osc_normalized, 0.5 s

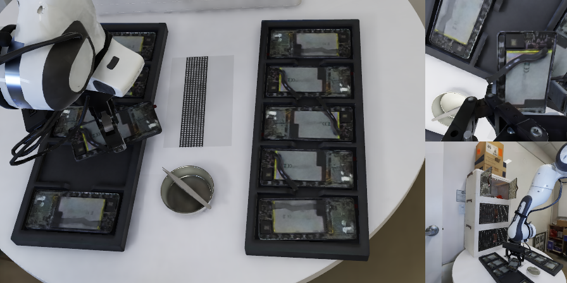R 525 91 75, -1 -1 -100, 91 41 -1, 71. Camera 0 -207 864, 53 14 -83, 8 -99 -12

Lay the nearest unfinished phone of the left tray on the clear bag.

[0.212, -0.250, 0.000, 0.006, 0.004, 0.583, -0.10]
